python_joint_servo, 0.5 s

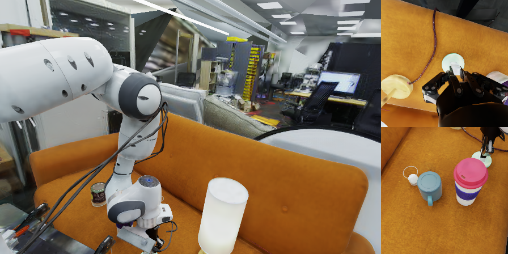R joints -18 72 6 -121 25 193 -41, 393 -117 49, -1 0 -100, 2 100 0, 24. Camera -60 -426 791, 88 34 -34, 38 -92 8
arm.servo_j([-0.321, 1.252, 0.104, -2.103, 0.436, 3.370, -0.715])
arm.gripper.move(0.024)

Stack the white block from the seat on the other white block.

arm.servo_j([-0.321, 1.253, 0.104, -2.101, 0.436, 3.371, -0.718])
arm.gripper.move(0.046)
